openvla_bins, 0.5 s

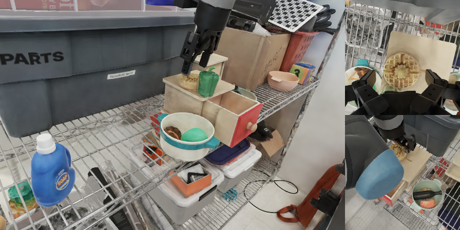R 58 -121 579, -23 78 58, 56 -38 73, 85. Camera 346, 9 -85 -51

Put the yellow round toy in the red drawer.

126 145 138 132 132 140 255
